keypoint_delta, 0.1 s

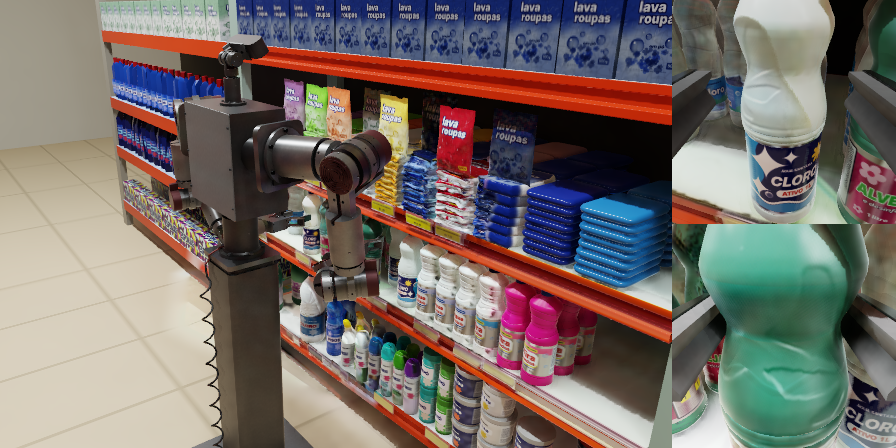R 119 720 1848, 45 10 89, 89 1 -45, 62. L -131 721 2076, 59 8 81, 81 0 -59, 72. Camera 892, 0 34 94, 100 0 0

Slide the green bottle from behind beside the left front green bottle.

R494498514534500483463500520 L500500500503500497496500503
